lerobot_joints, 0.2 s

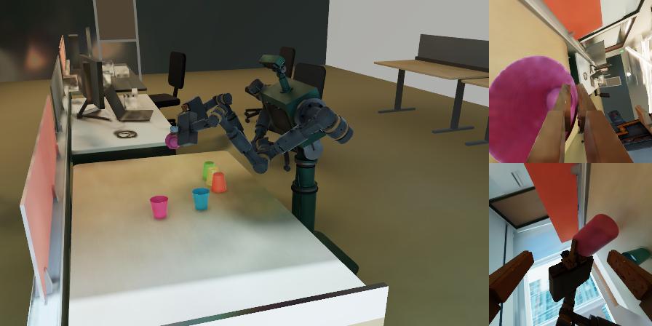R joints 156 -133 77 108 -8 -82 -89, 627 -90 330, 79 58 -19, -33 15 -93, 71. L joints -153 -126 102 -96 -18 86 -39, 695 0 302, 44 -82 -37, -17 -48 86, 4. Base. Head 12 49. Camera 1089 1967 882, -33 -88 -34, -94 35 0
{"right_j1.pos": 155.9, "right_j2.pos": -132.6, "right_j3.pos": 77.1, "right_j4.pos": 107.7, "right_j5.pos": -8.0, "right_j6.pos": -82.1, "right_j7.pos": -88.6, "right_grip.pos": 99, "left_j1.pos": -152.8, "left_j2.pos": -126.0, "left_j3.pos": 102.3, "left_j4.pos": -96.1, "left_j5.pos": -17.5, "left_j6.pos": 86.0, "left_j7.pos": -38.6, "left_grip.pos": 6, "forward.pos": 0.0, "left.pos": 0.0, "turn_left.pos": 0.0, "pan.pos": 11.5, "tilt.pos": 48.7}

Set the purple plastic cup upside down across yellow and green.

{"right_j1.pos": 155.9, "right_j2.pos": -132.6, "right_j3.pos": 77.1, "right_j4.pos": 107.7, "right_j5.pos": -8.0, "right_j6.pos": -82.1, "right_j7.pos": -88.6, "right_grip.pos": 100, "left_j1.pos": -152.3, "left_j2.pos": -131.1, "left_j3.pos": 95.6, "left_j4.pos": -104.0, "left_j5.pos": -22.9, "left_j6.pos": 89.1, "left_j7.pos": -46.1, "left_grip.pos": 0, "forward.pos": -0.3, "left.pos": 0.0, "turn_left.pos": 0.0, "pan.pos": 11.5, "tilt.pos": 48.5}
